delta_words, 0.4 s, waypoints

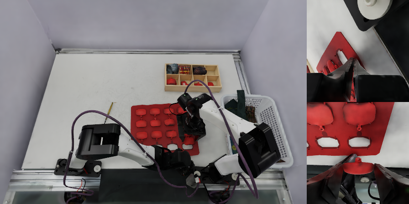R 174 865 320, -1 100 0, 100 1 6, 53. L 163 928 260, 68 70 21, -51 66 -55, 0. Camera 944, 1 86 51, 100 -1 0

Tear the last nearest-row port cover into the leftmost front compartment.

R left 8 up 8 away 49 tipaway 4 cw 1 close 13 L left 11 down 12 near 1 tipleft 8
